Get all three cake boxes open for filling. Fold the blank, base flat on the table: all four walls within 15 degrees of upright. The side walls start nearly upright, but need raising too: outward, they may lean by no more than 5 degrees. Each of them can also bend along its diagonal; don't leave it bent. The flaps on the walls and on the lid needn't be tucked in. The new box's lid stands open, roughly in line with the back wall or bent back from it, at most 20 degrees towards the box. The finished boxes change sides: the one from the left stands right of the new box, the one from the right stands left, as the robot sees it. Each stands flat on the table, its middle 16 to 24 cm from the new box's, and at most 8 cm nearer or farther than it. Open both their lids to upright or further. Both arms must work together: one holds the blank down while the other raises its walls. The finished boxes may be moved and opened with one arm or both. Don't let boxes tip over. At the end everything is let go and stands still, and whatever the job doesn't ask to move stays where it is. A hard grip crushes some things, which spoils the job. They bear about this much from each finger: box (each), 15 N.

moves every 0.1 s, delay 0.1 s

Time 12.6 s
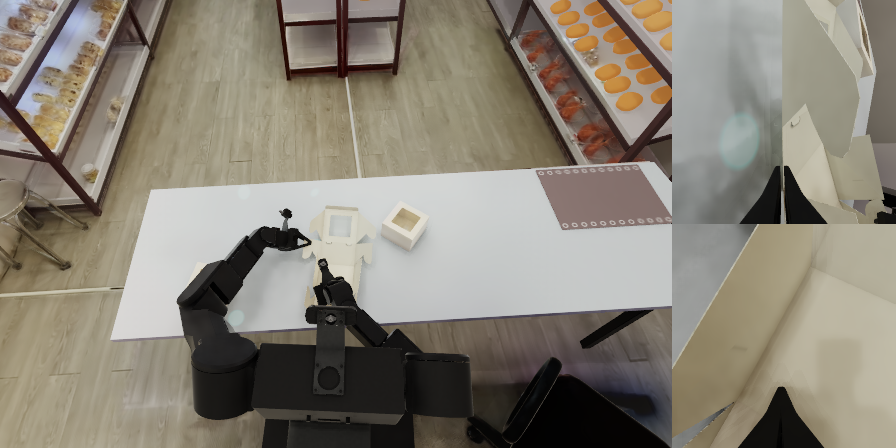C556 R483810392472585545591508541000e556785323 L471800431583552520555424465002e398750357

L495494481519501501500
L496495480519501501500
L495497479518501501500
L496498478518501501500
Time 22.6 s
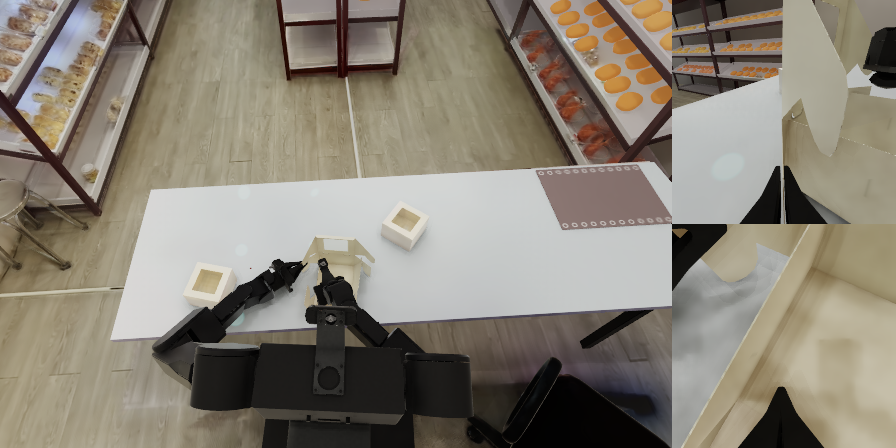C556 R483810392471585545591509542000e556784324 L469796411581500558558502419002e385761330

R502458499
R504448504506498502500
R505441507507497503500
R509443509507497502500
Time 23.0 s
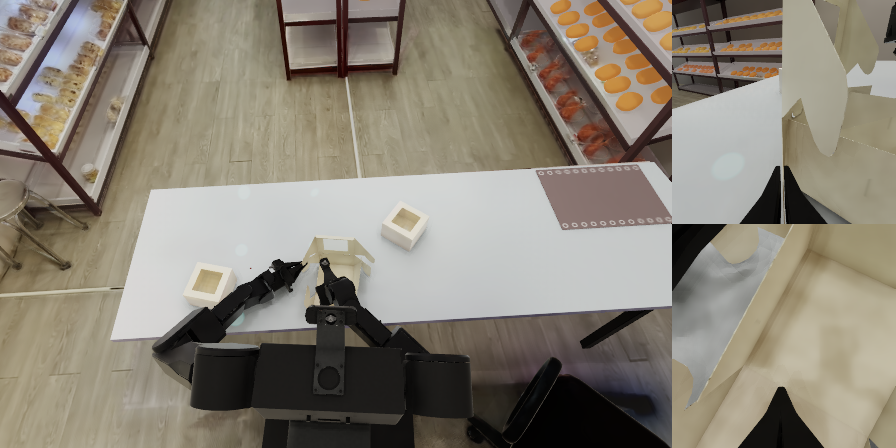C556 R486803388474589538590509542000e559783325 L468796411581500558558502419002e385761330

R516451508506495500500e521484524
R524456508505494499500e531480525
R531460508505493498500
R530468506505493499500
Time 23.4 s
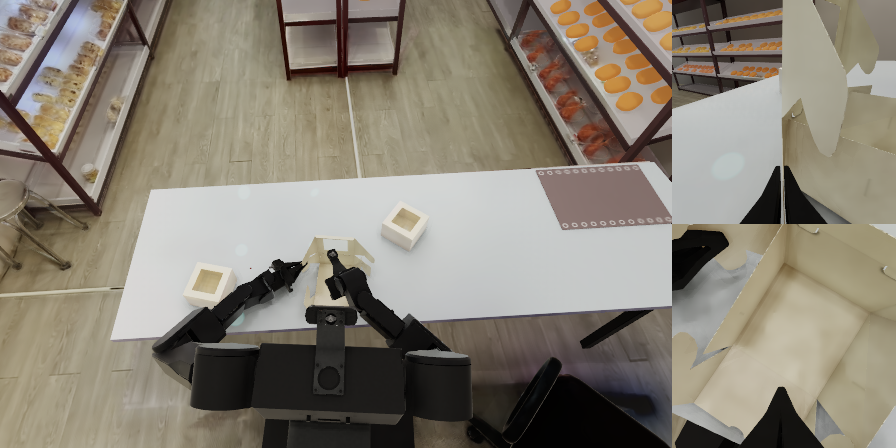C556 R495792388475590535588506547000e568777332 L468796411581500558558502419002e385761330

R531474507506494499500e543472516
R522480505505496500500e533475513
R524481508506496499500
R522483504504494501500
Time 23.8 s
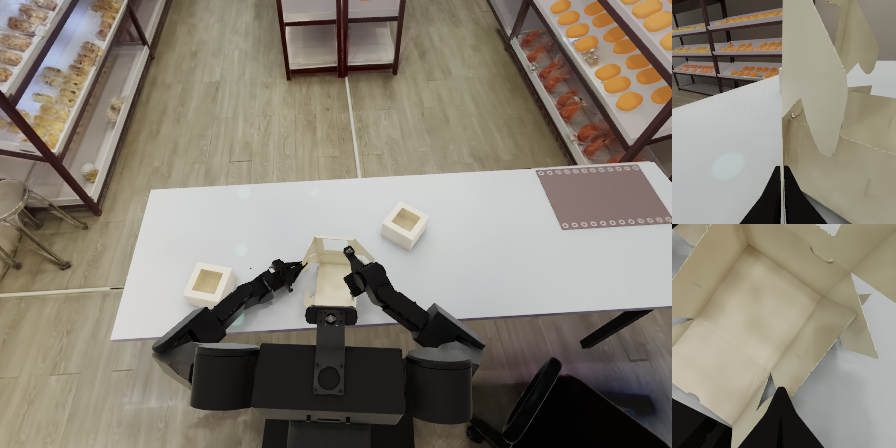C556 R509789388478592533585502553000e585768336 L468796411581500558558502419002e385761330

R520484505505497501500e529476506
R519490508505499501500e527475507
R512494506505495500500
R503504502504496501500
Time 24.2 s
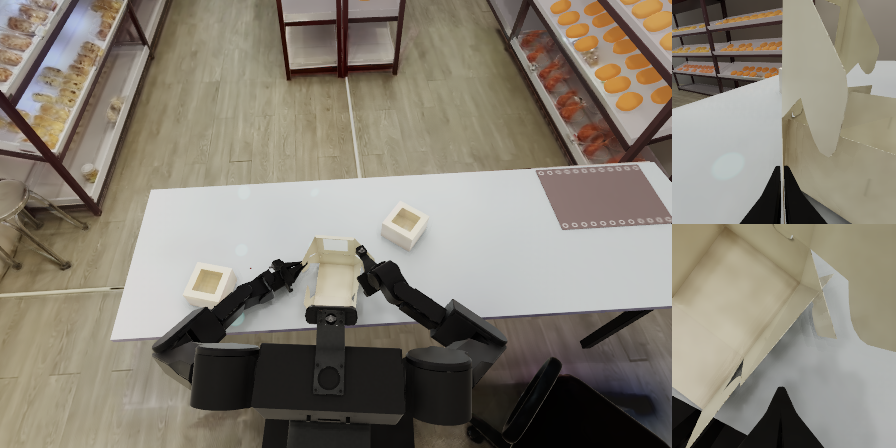C556 R518790389477592532583501556000e595761336 L468796411581500558558502419002e385761330

R497510502503498501500
R488511499e496498506
R483508499e493498510
R478499501503497502500
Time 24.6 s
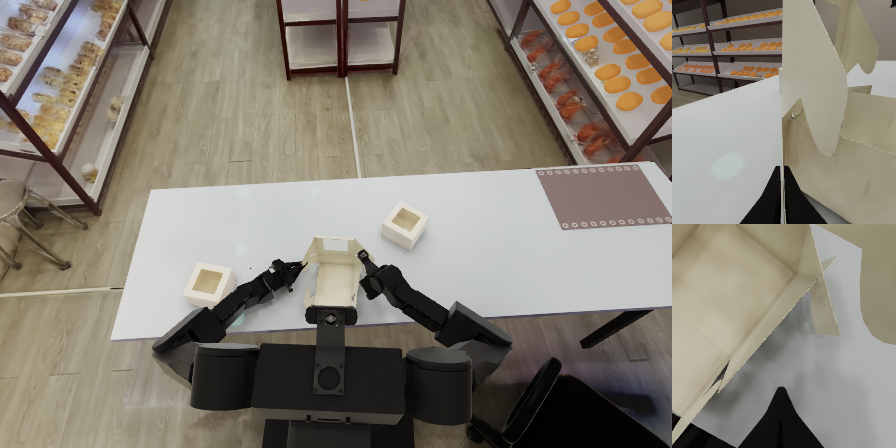C556 R519797388478592532582500557000e597760335 L468796411581500558558502419002e385761330

R476489507505499503500
R477485506505498504500
R472484504504497504500e487496518
R476484505504498503500e489493519
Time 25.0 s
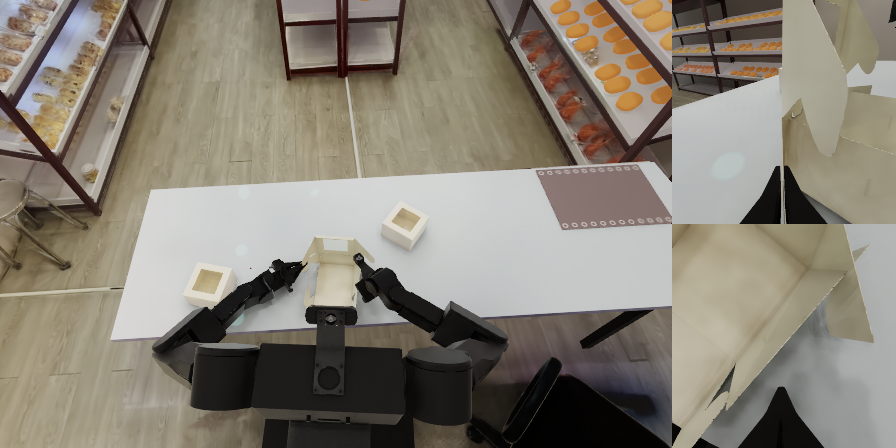C556 R517799388479593532583499556000e595760337 L468796411581500558558502419002e385761330

R475483506505496503500
R478484504504497504500
R478485503504497504500
R478484505504498504500
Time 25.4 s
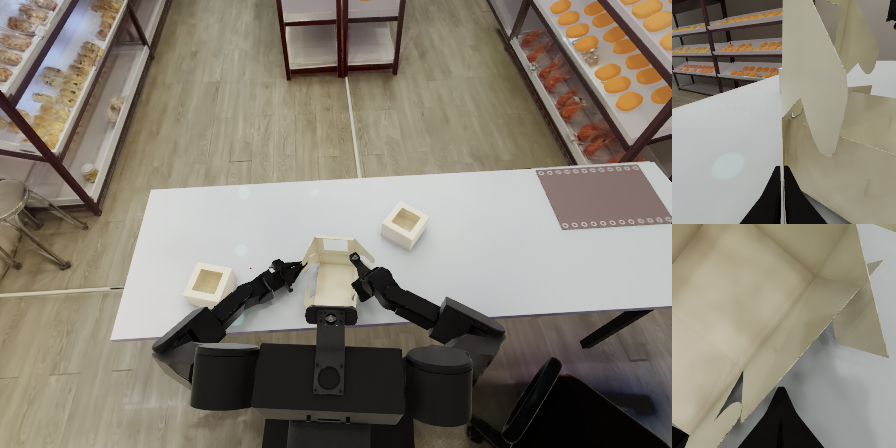C556 R514799389480593532582499557000e593758341 L468796411581500558558502419002e385761330

R476484504504498504500e488494517
R476484504504497504500e489492518
R480483504504496504500
R483485503504497504500
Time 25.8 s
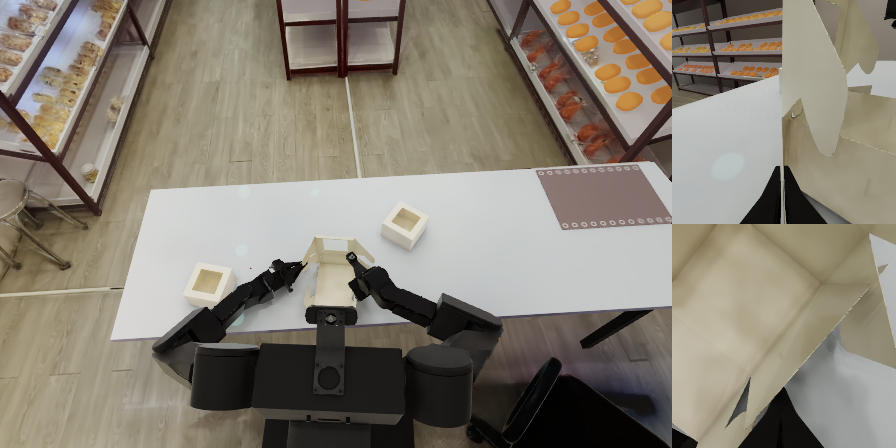C556 R512799390480593532583499556000e592757344 L468796411581500558558502419002e385761330

R484486502504497504500
R484486502504498504500
R484485502503498504500
R484486502503497504500
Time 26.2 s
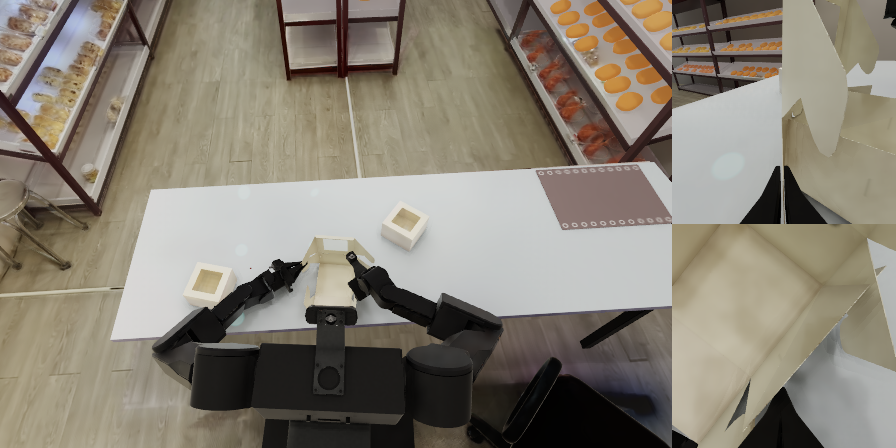C556 R511799390479592533583499556000e592757344 L468796411581500558558502419002e385761330

R487487503503498503500
R492490501502499502500
R495494500
R497496501
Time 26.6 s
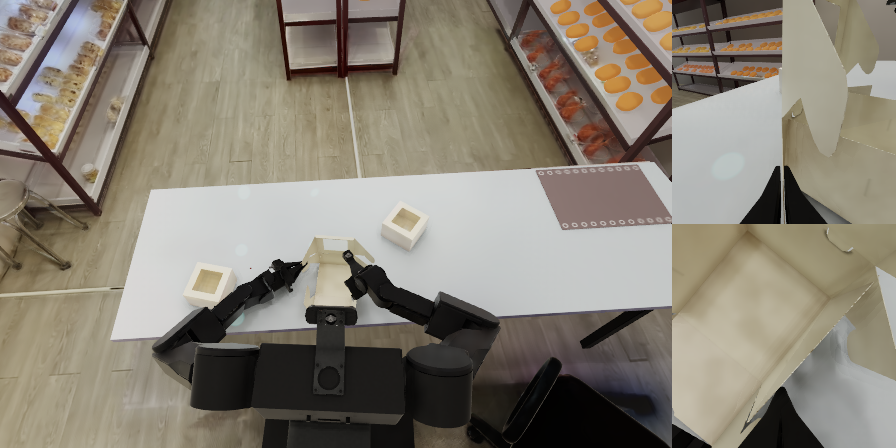C556 R508796390477591534582500558000e590757345 L468796411581500558558502419002e385761330

R499498501
R499498501
hold
hold
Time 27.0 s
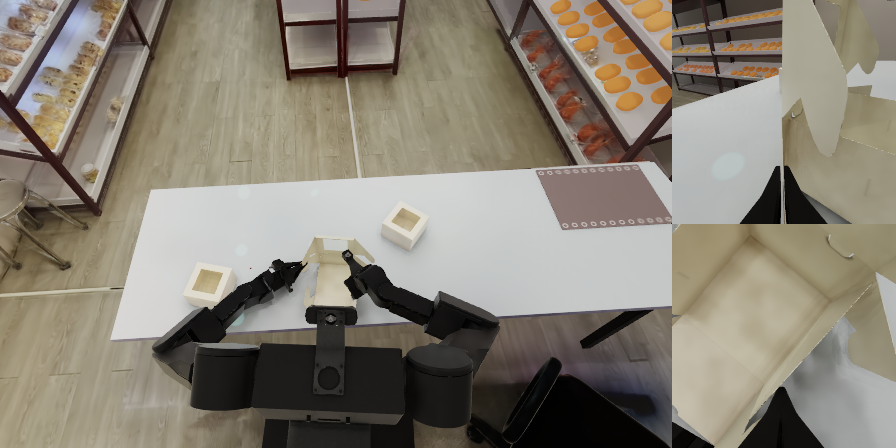C556 R508796390476591534581500558000e590757345 L468796411581500558558502419002e385761330

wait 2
R498500500
R496500501
R497500500
hold
R502503500
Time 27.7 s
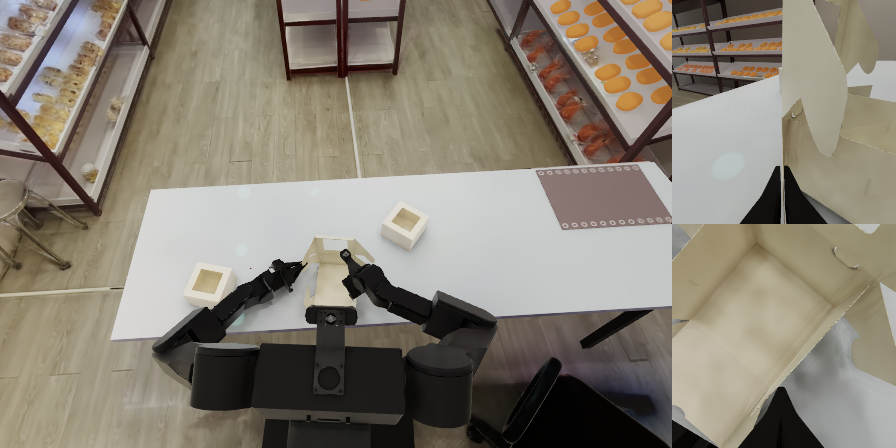C556 R506795390475591534581500558000e589757346 L468796411581500558558502419002e385761330

R502503500
R509490497502497498500
R516476495505493496500
R518471495506492497500e524471507
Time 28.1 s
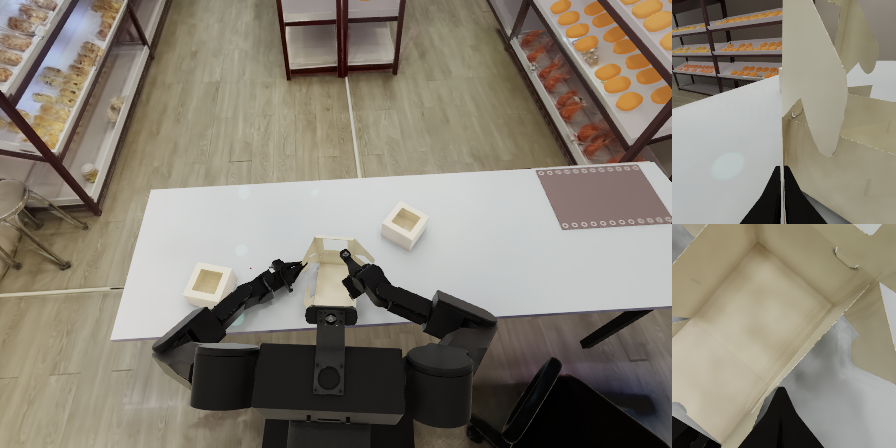C556 R506792390475590535580499560000e590756346 L468796411581500558558502419002e385761330

R516475487508490495500e522470508
R507478476509486493500
R501486478505490496500
R499494482505489496500
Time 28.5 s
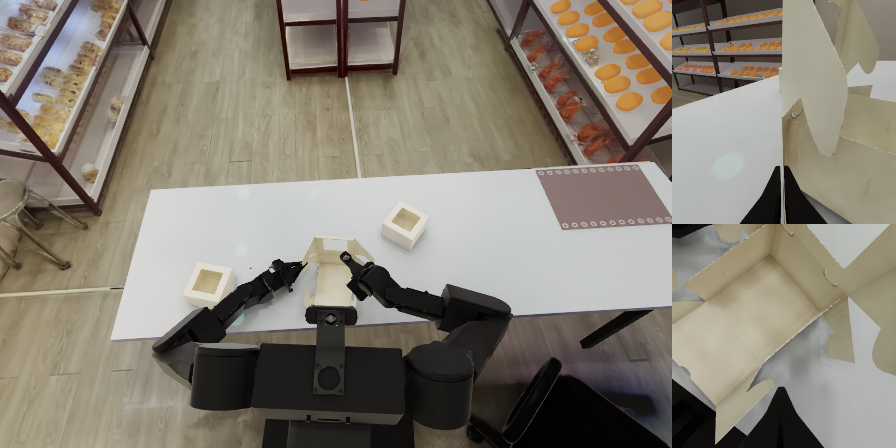C556 R509782385475587541570487571000e595747350 L468796411581500558558502419002e385761330

R500500484508487493500e504485508
R497502479510485493500e502485510
R494501476511484493500
R493505472508484492500
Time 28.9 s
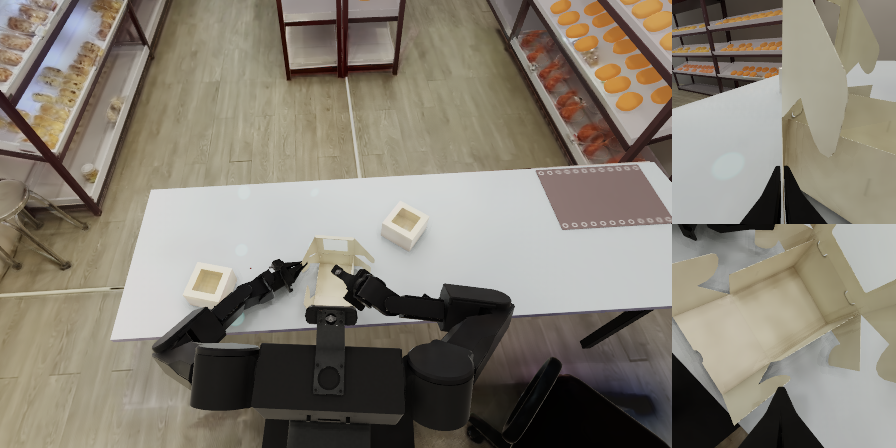C556 R505780379473583549554471579000e595744353 L468796411581500558558502419002e385761330

R490505470508483492500
R487503472509483494500
R482502469509483495500
R483503470509483494500
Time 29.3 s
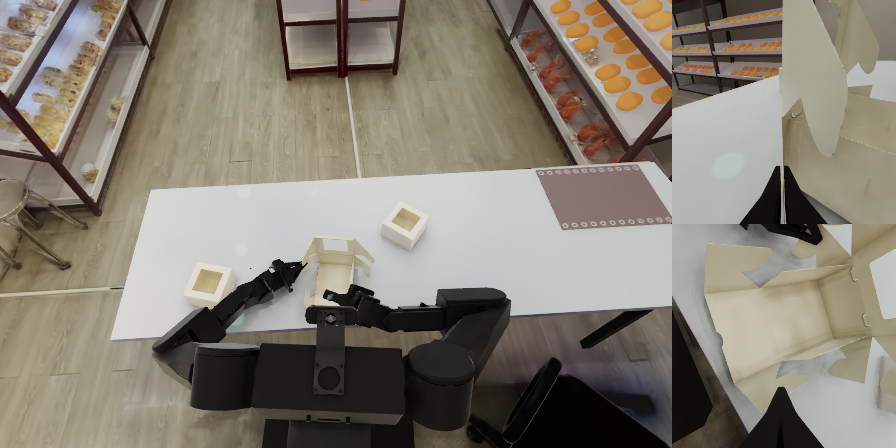C556 R501781370471579555532454583000e592744355 L468796411581500558558502419002e385761330

R483505471507483494500e481502511
R485507477508483493500e482500511
R485507481510483493500
R483513484509484494500
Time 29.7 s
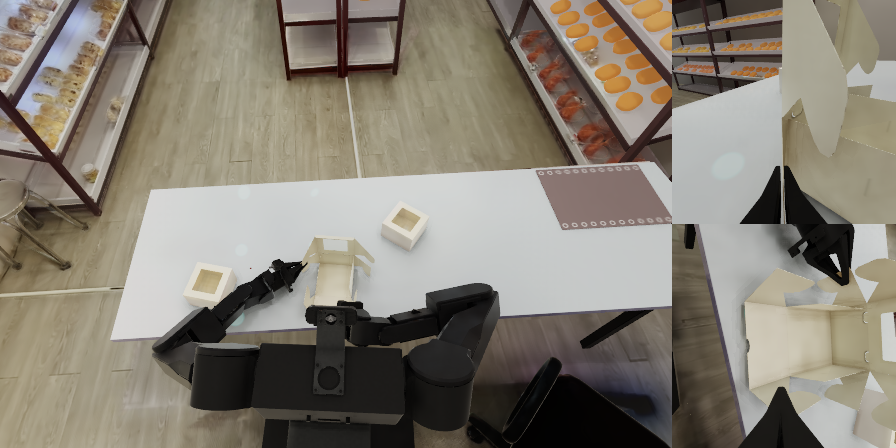C556 R494782361465574558507440580000e585745359 L468796411581500558558502419002e385761330

R481519485509484493500
R480523493510484492500
R481526496509484492500
R484525502511485492500
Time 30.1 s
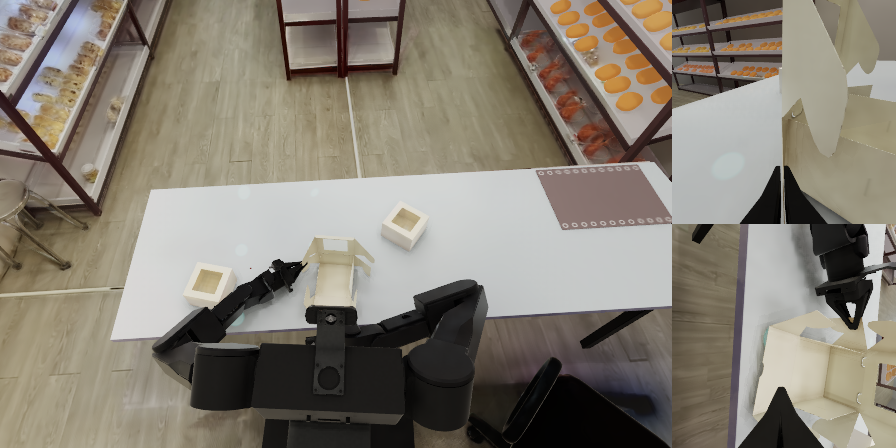C556 R486787356457569558483430570000e578747362 L468796411581500558558502419002e385761330

R487525503510485492500
R488528505508488493500e489505501
R490530508507492494500e492510496
R494535510504495496500
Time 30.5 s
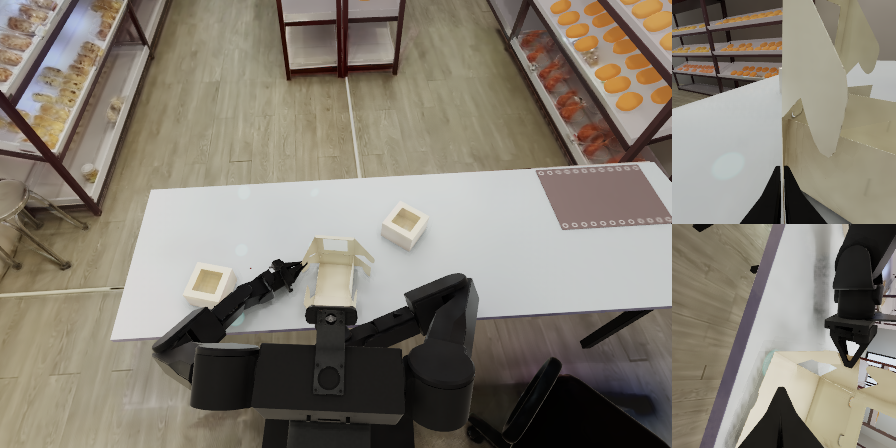C556 R480795358451564559464424554000e572746365 L468796411581500558558502419002e385761330

R496538509503495496500
R501532509501498496500
R502524506e503511491
R501518503e504512490
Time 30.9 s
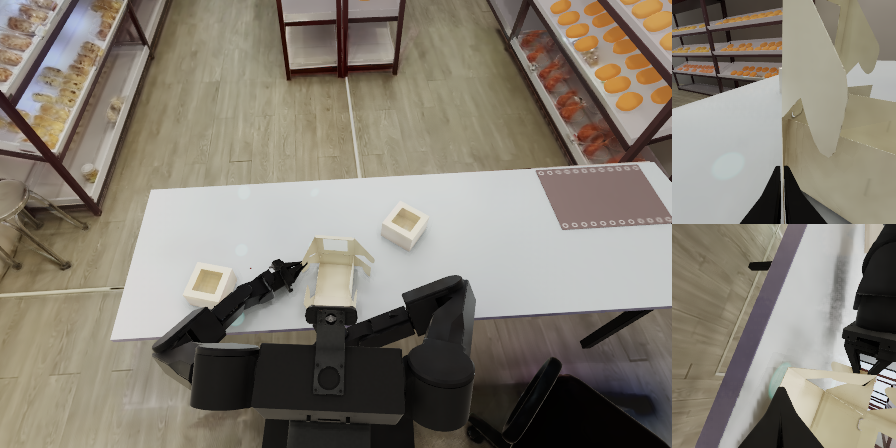C556 R478805363449563559458422547000e570748364 L468796411581500558558502419002e385761330

R502517504
R505514506
R505511504
R504509502
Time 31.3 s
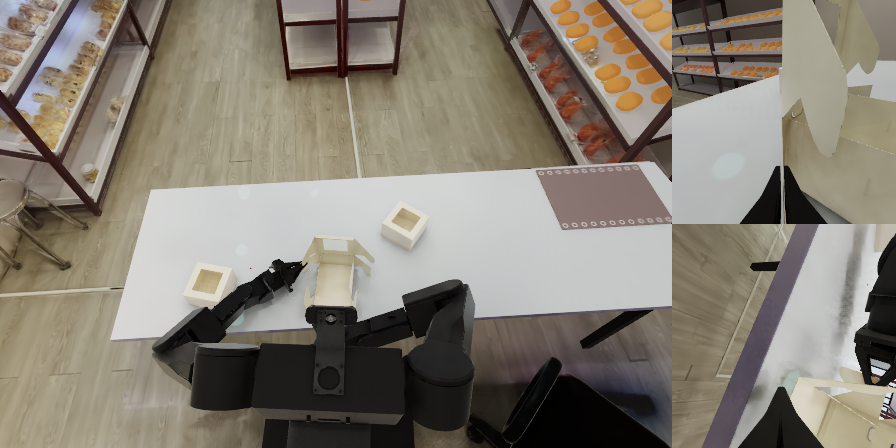C556 R477809364449564558458423548000e570750363 L468796411581500558558502419002e385761330

R504509502
R504508501
R504507499
R504506503
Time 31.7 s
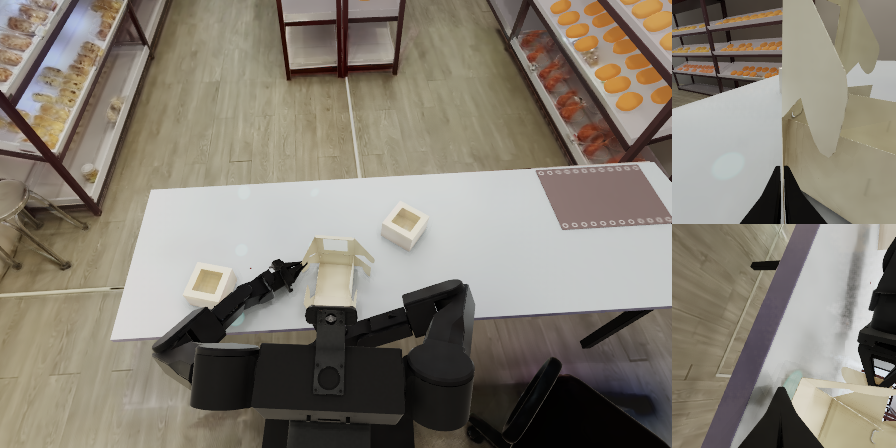C556 R477810365450564558458423548000e570750363 L468796411581500558558502419002e385761330

R504506507
R505505511
R505504513
R505500511e506498499
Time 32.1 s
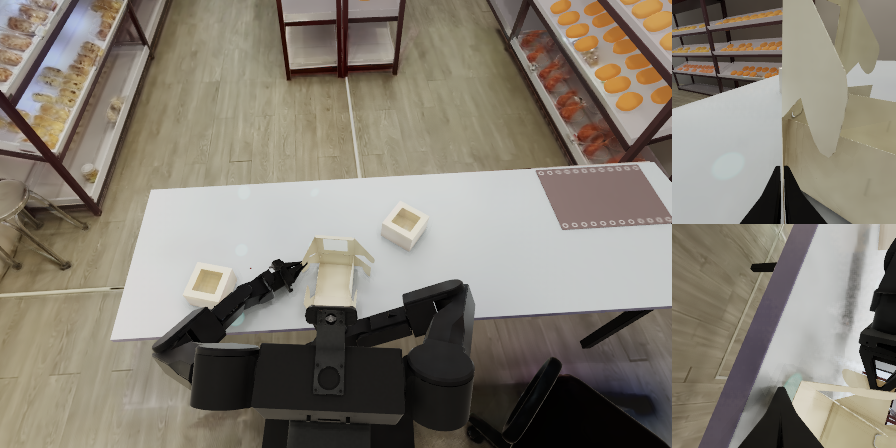C556 R477810367449564557458423548000e570750363 L468796411581500558558502419002e385761330

R505494512e507496500
R505490511
R507490509 L502498498
R508487513502502500500 L502498498
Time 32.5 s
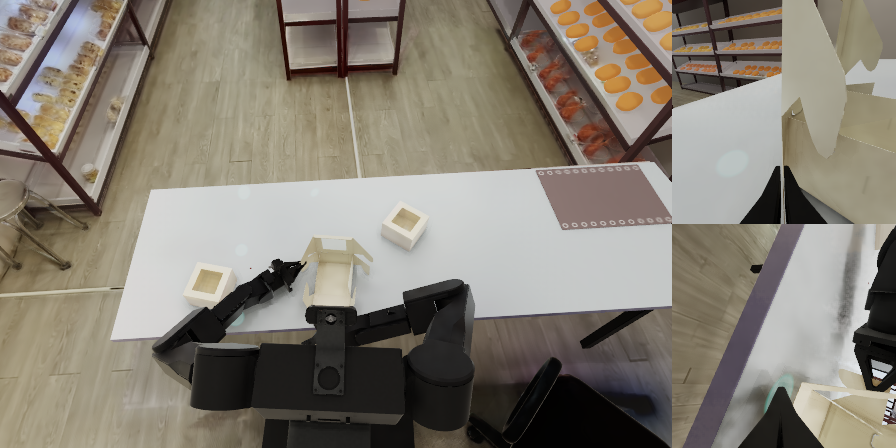C556 R476809368448564557458423548000e571750363 L468797412581500559559502420002e385761330

R509484515503502501500 L502497499
R510482519505502503500 L502498499
R510480521506502504500 L501498499
R509482524507501505500
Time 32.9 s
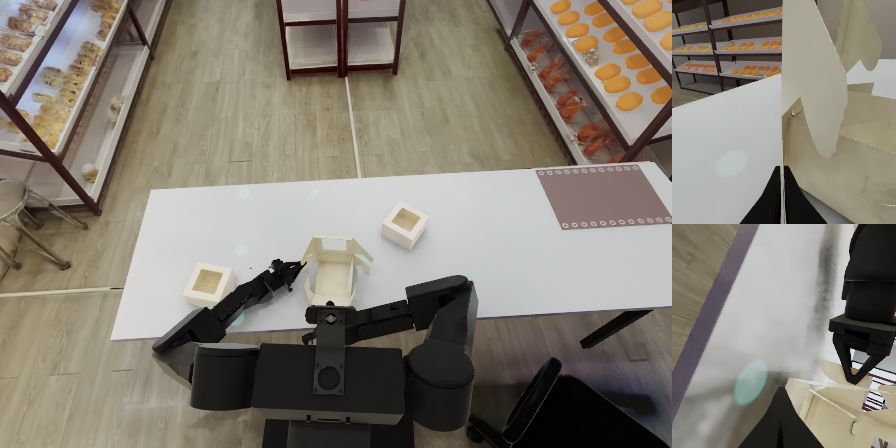C556 R477802373447560560461420545000e573746364 L468797411581500559559502419002e385761330

R507485523507500505500
R509493519504502503500
R509497517504502502500
R509499518504502502500
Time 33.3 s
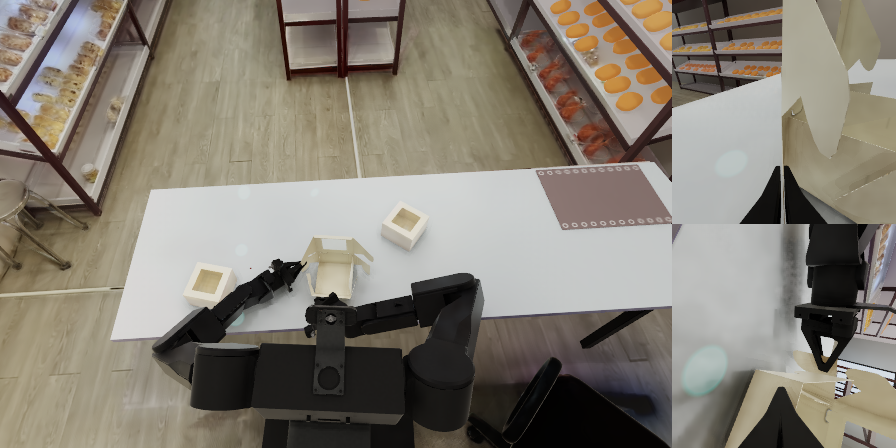C556 R477796378442551564467414538000e576744365 L468797411581500559559502419002e385761330

R510501518503502501500
R510502517503502500500
R510502513502502499500
R509501512502502500500
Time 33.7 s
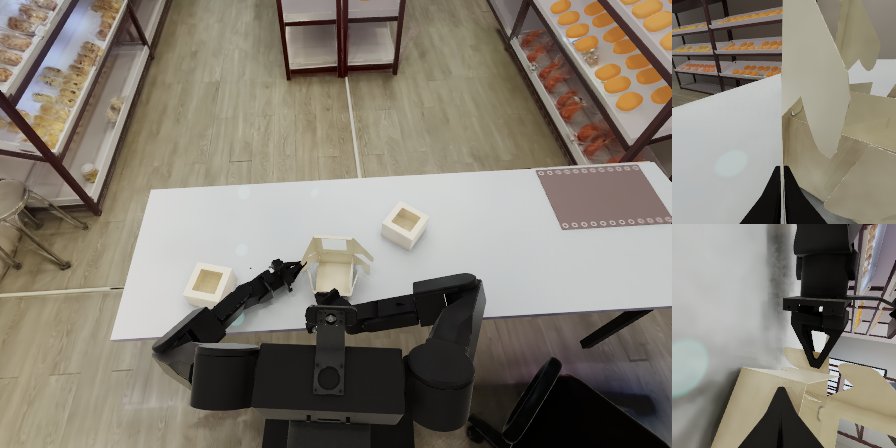C556 R477796382440547565469412535000e577743364 L468797411581500559559502419002e385761330

R508501513502502501500
R509503515503502500500
R510504514503502500500
R510504510
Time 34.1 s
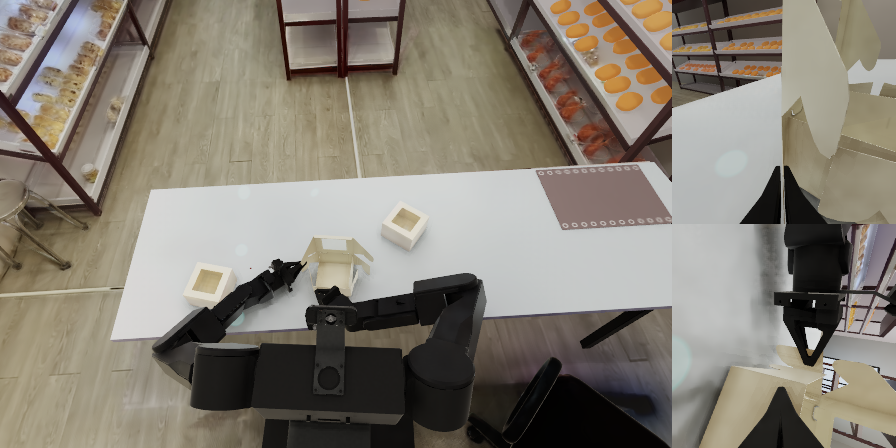C556 R477795385439543567472410532000e577743364 L468797411581500559559502419002e385761330

R510505507
R509504504
R508504504
R508504504
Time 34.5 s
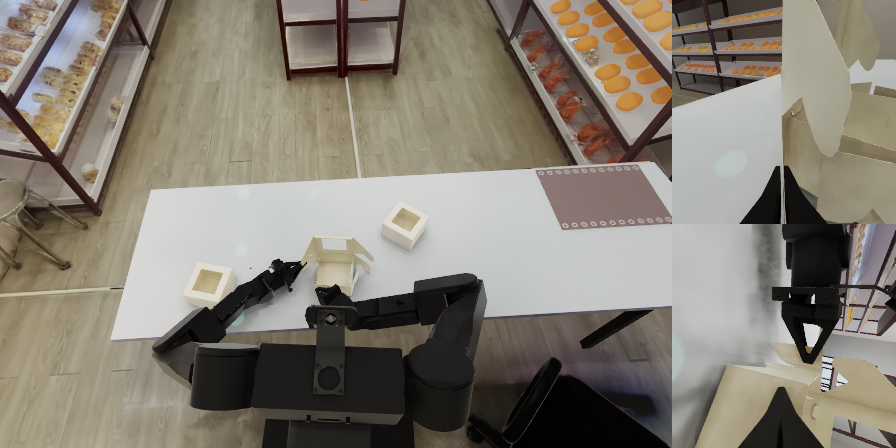C556 R477795386439542567472409532000e578743364 L468797411581500559559502419002e385761330

R508504504
R507503503
R503501502
hold
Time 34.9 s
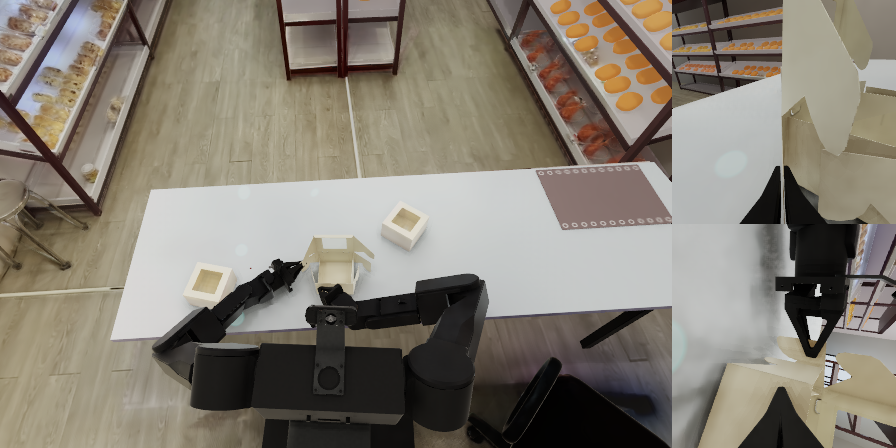C556 R479796387441543568472410532000e579743364 L468797411581500559559502419002e385761330

hold
hold
hold
R513495494 L500500500500500500509
R526491487 L501500500500500500509
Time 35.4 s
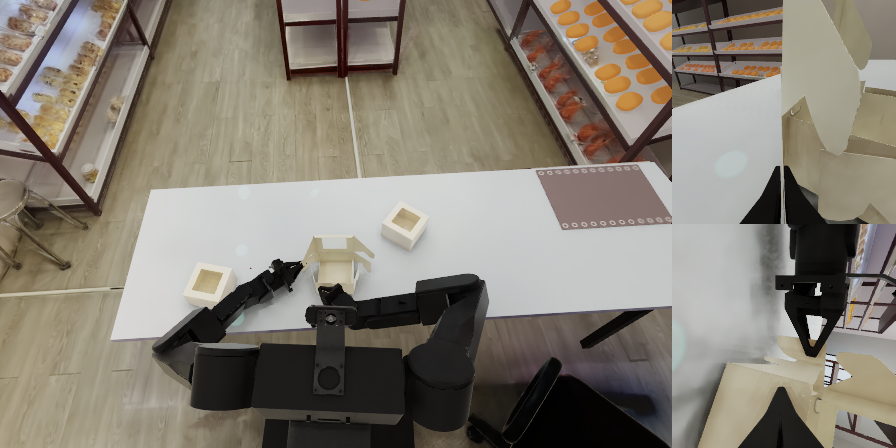C556 R480796387441543568472410532000e580743363 L468797411581500559559502419003e385761330

R525492486 L500500500500500500507
R522491484 L500500500500500500512
R522486482 L500501500500500500511
R519488484 L500501500500500500506
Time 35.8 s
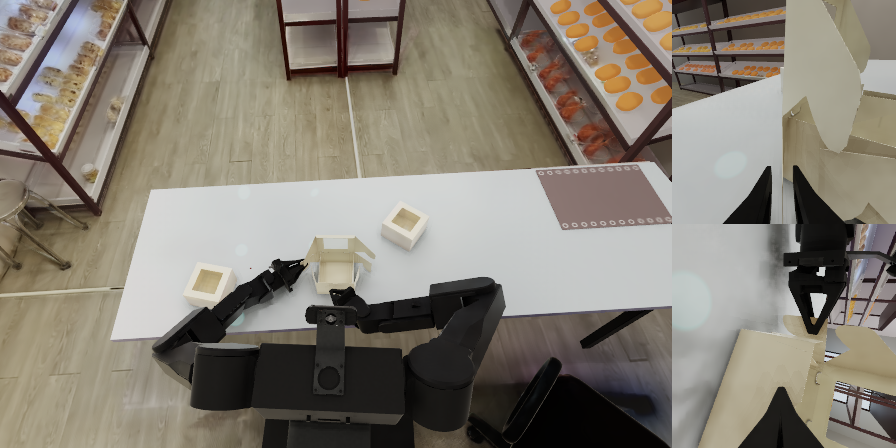C556 R489794384442543569471410532000e587741360 L468797411581500559559502419015e385761330

R526489494496501502500 L492500495497500504500
R526485497493502505500 L484499489494500508500
R536482500492504505500e538482478 L479495484494500508500
R524487502496503503500e526489483 L482496489496500506500
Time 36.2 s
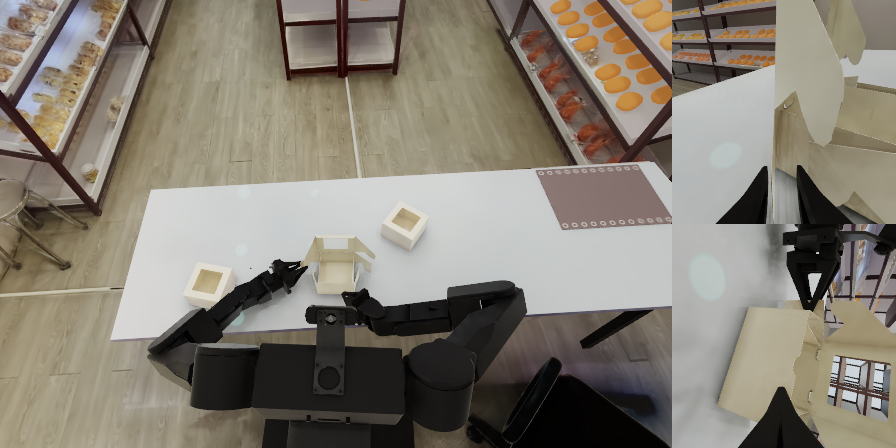C556 R498790380441545567475411537000e597736356 L468797409581507558558501418020e383760329

R521487501495503505500 L488493492496500506500
R522489496492502506500 L489491493495500507500
R536485500492505505500 L484489491495500508500
R527490502495504503500 L486493495497499506500
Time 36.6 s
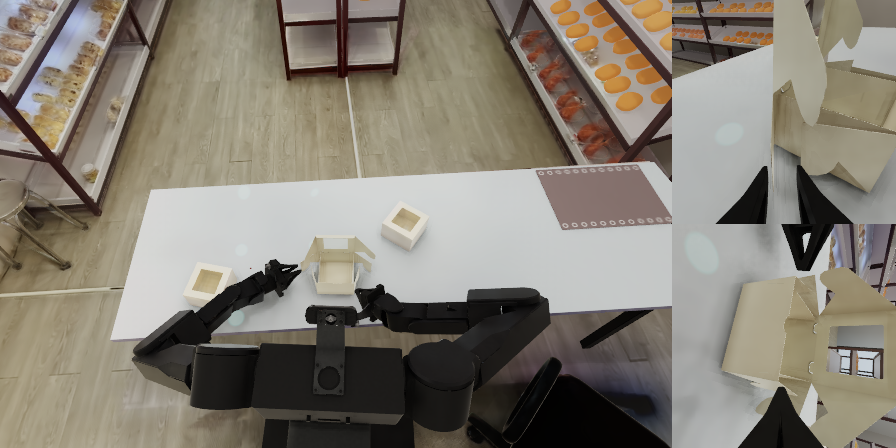C556 R511786381441547566483413547000e609730347 L462796405580522556557501418020e376754326

R521487507497503504500 L484485492498496503500
R521489509494502506500 L478480487497494501500
R534488516494504505500 L471474482498494502500
R527492514497504502500 L479482490499495502500
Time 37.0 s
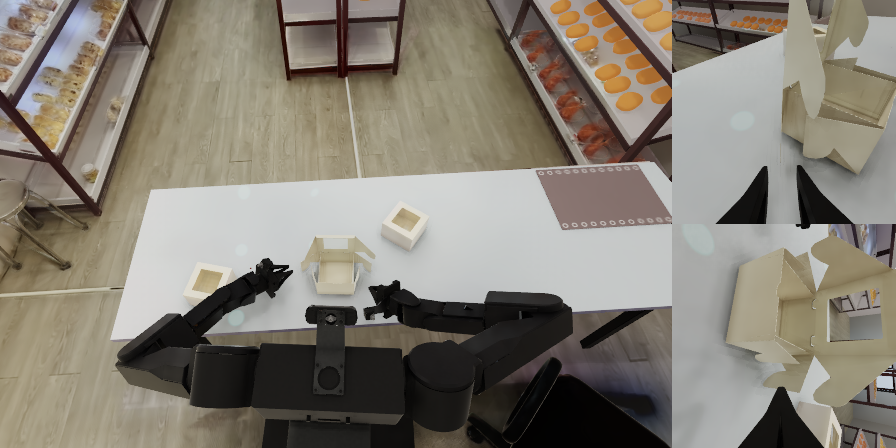C556 R521782382440548563491417555000e616723341 L454791401575529560563499422020e370748321

R519496514496504502500 L484480490500496501500
R516498514493504505500 L479479488498494501500
R522495519494505505500e510491488 L472475483498493502500
R520498515496505502500e508494489 L479482490499496502500
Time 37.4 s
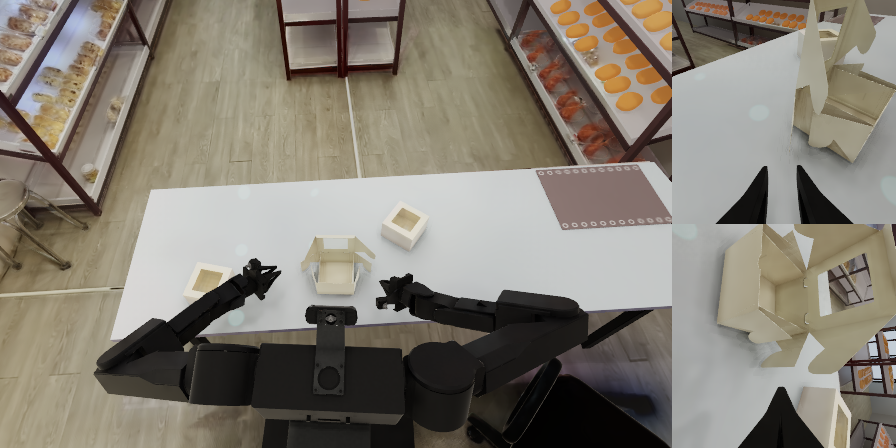C556 R527781386439549562498421561000e620718337 L448785398570531564568498427020e364741315

R517499515495505504500 L484482489499497501494
R513504511490504507500 L478481488498493501494e488475482
R520503518491506505500 L470478482497493504500e484463479
R517501515495505502500 L481484489498496502500
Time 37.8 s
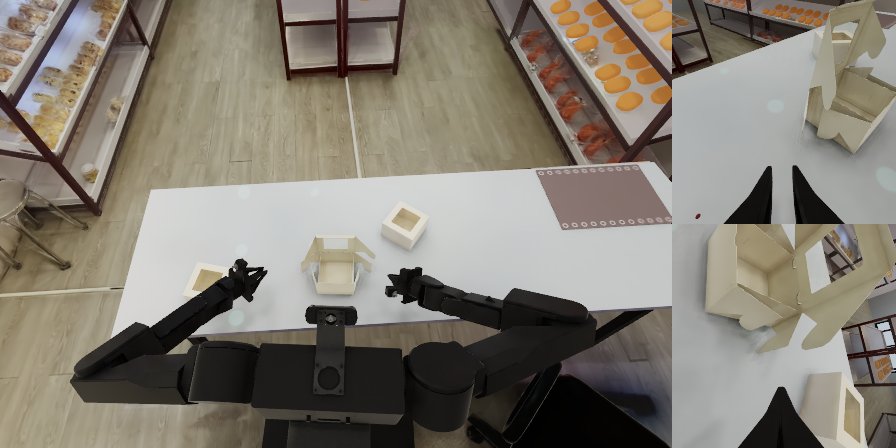C556 R535781392439551560509429569000e623715333 L437778393562535570576497435014e358730308

R515498517496504503500 L482485489499496502500
R514500518492504506500 L474487487498492501500
R521500525492507506500 L468488479496492504500
R517499520496505503500 L479490488498496504500
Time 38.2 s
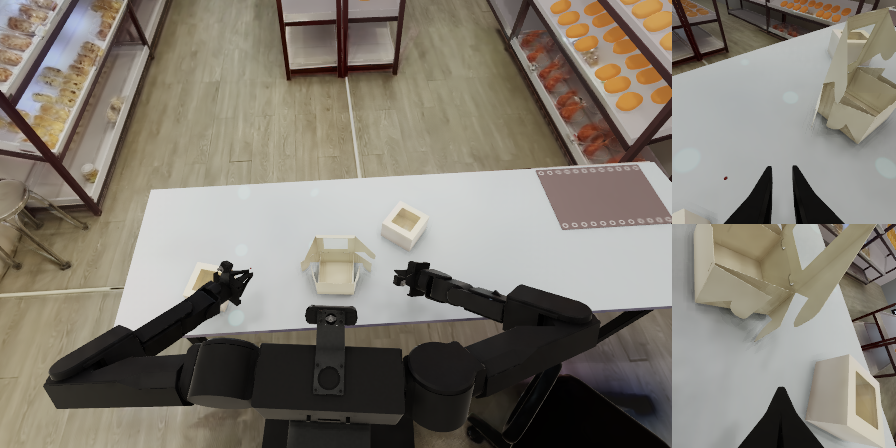C556 R540782396438553558516436575000e623714332 L429774389556538574581496441014e354720304

R516501519495504503500 L483495487498496502495
R517502521491505506500 L474498486498492501495
R522501530492507506500 L467503479495492504500
R513499523496504503500 L478500488497496504500
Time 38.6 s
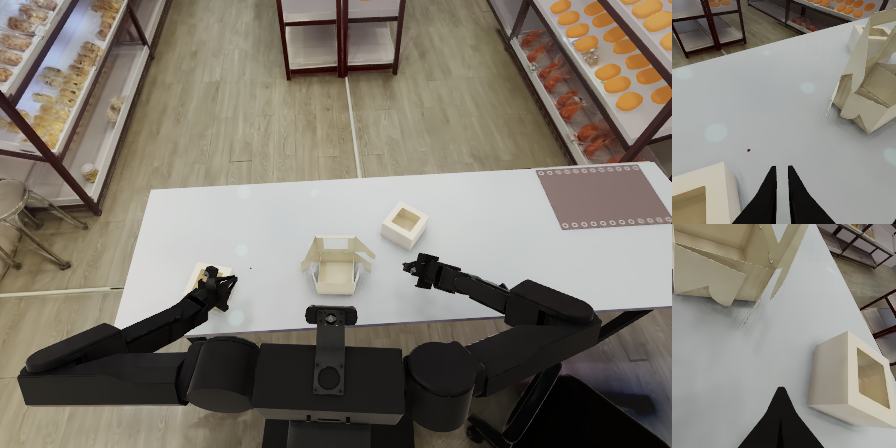C556 R547783402438555556526447581000e624712333 L418772384547541578587496450008e352705303

R511501521495504503500 L482507487496496503500
R508501522492503507500 L476513484496493502500
R511502530492504507500 L469520478494492504500
R508500525496504503500e494506509 L478512487496495503500
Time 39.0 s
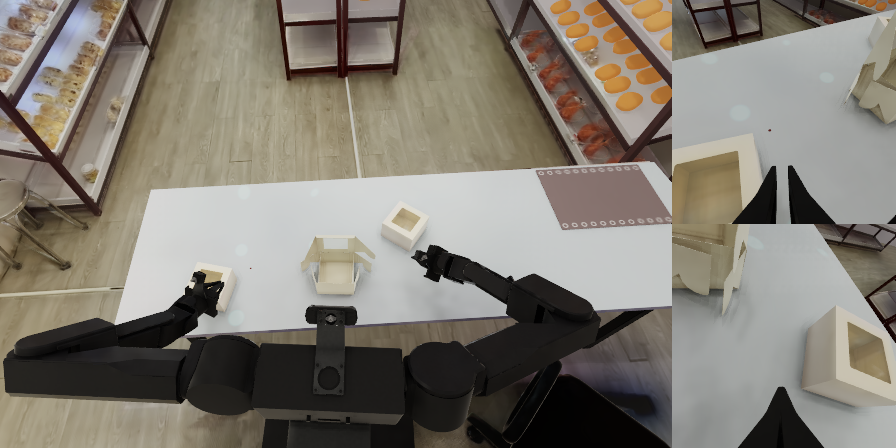C556 R555785410437556554536459584000e623711334 L407773379537545581592497460008e353693307

R507500523496504504500e494506509 L478514488496495503500
R507503522492504507500 L471517487496492503500
R512512525489505507500 L463525482494491504500
R508506520494503504500 L472517489497495504500
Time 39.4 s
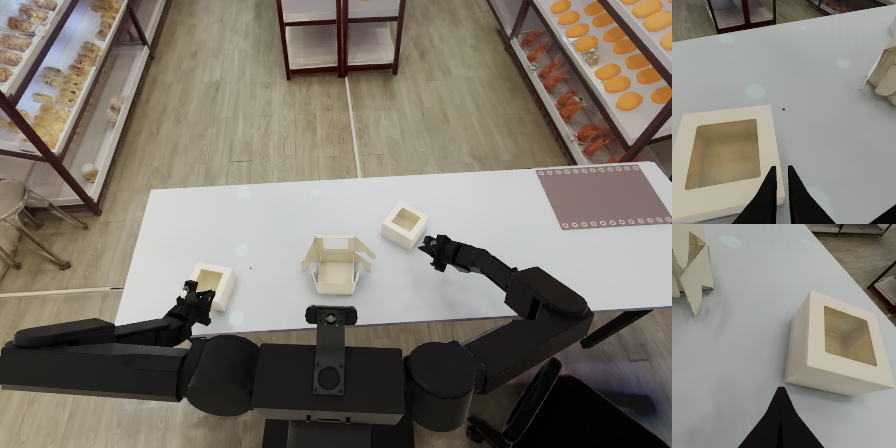C556 R561785418436556553544470585000e621712337 L400778374530549582595496468008e353689309

R509502522495504503500 L471516489497494504492
R508502522493504506500 L468517488497492504492
R508504527493504506500 L465521484495492505500
R506503523494503504500 L471516488496494504500
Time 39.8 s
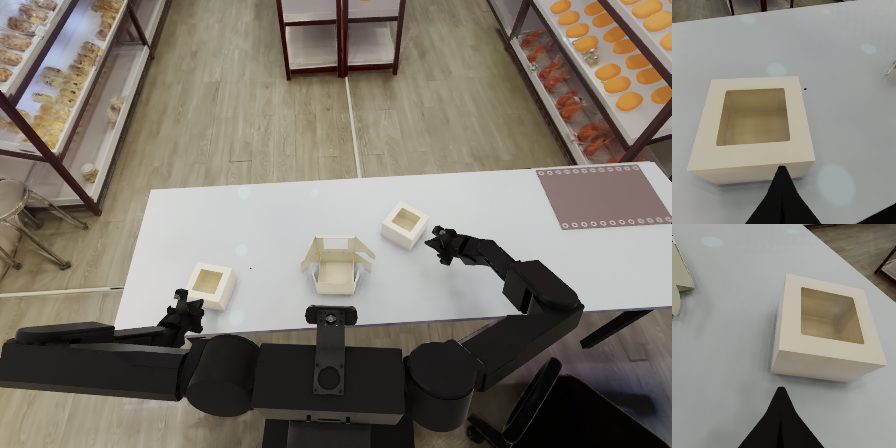C556 R567787424435557551550482585000e618713342 L391784370522552583597497476000e354690310

R507502521495503503500 L482509494498497503500
R505501517495503504500 L489504498
R503502516496502503500 L492502499
R500501514497501503500 L492502499
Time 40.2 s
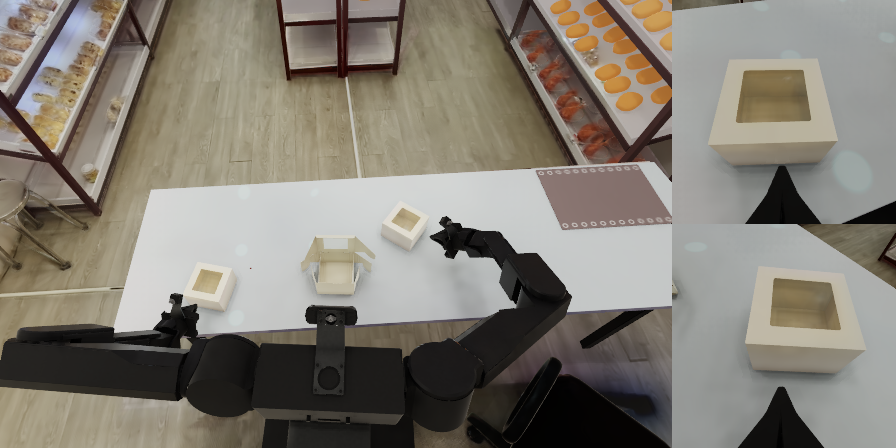C556 R573788430434557549555492583000e614714347 L387787368518554582598499480000e354690310

R498500513498501503500 L492502499
R496500511498501502500 L494502499
R496500510498501502500 L496501499
R495499510498500502500 L498500499
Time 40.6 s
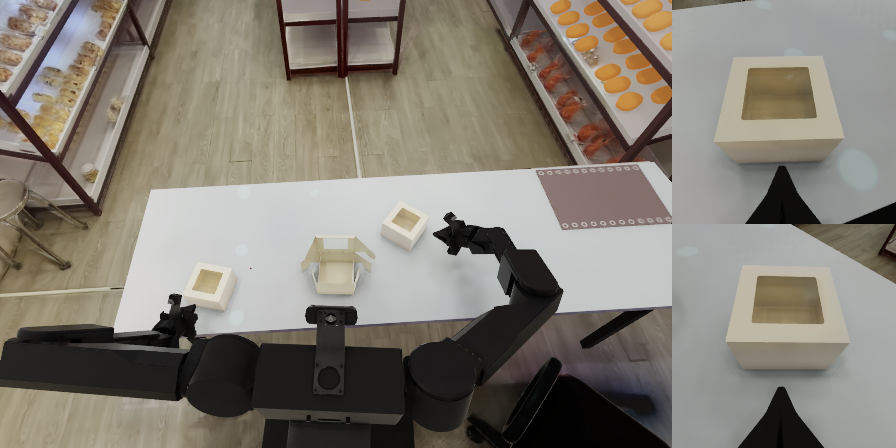C556 R575789433434557549557496582000e611715351 L386788368517554582598500480000e354690310

R495499510498500502500
R493498509
R492498506
R490498503
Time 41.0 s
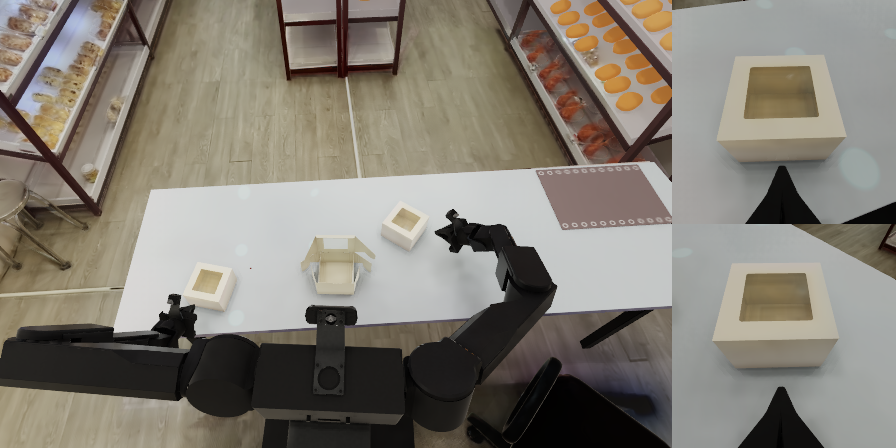C556 R577789435434557549559499581000e609716353 L385787368516555582598500480000e354690310

R489498503
R489498503
R491498503
R495499501
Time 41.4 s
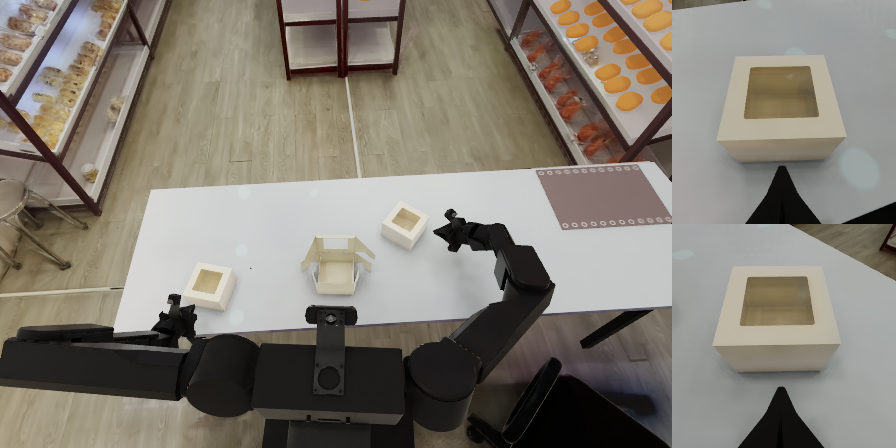C556 R576789436433557548558499581000e608716354 L385787368516555582598500480000e354690310

hold
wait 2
R497504502 L500505503
R493508504 L501511505
R489512505 L501514508
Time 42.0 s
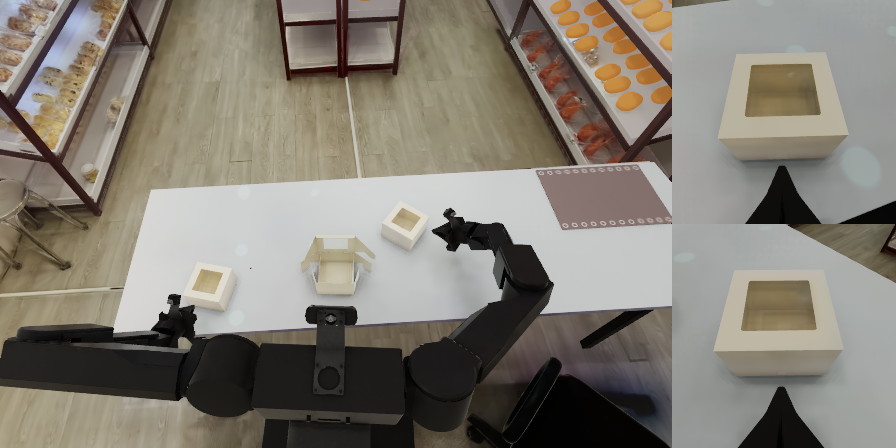C556 R575789436433556548558499582000e607716354 L385788368516555582598500481000e354690310

R488515503 L505515510502499498500
R491516503 L505513512503499499500
R494520500 L503511515503499499500
R495518499 L504504516503499498500
